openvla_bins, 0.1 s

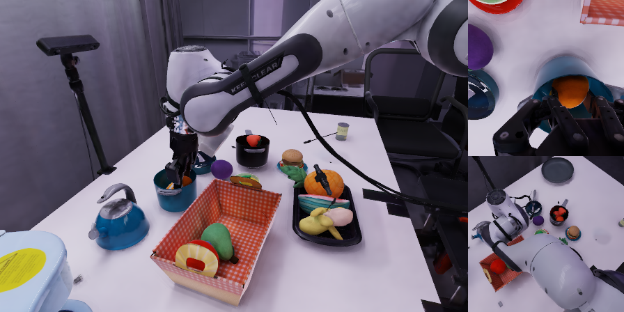R -140 69 733, -15 83 54, -31 48 -82, 40. Camera 494, -1 -87 -50

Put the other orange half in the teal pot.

128 128 128 128 128 128 1
